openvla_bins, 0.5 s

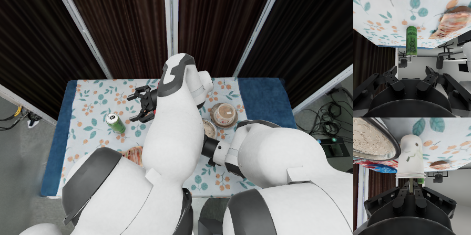R 24 79 799, -84 -31 44, -48 81 -35, 9. L -184 -34 760, -92 30 23, 20 90 -38, 85. Camera 878, 1 -39 -92

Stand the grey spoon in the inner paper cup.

129 128 126 128 127 128 89 128 128 128 128 128 128 255
